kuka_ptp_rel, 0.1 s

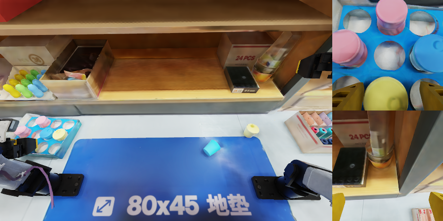R joints -19 52 64 -47 -15 -10, 275 -447 303, 82 -1 -57, -2 -100 0, 93. L joints 78 66 27 -43 39 74, 137 544 57, 64 -2 -77, 1 -100 3, 61. Camera -82 -3 555, 60 2 -80, 1 -100 -1

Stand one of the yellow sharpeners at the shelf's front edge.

L: PTP_REL {A1 0.18, A2 0.05, A3 -0.05, A4 -0.05, A5 0.17, A6 0.38}
L: GRIP(59.8)
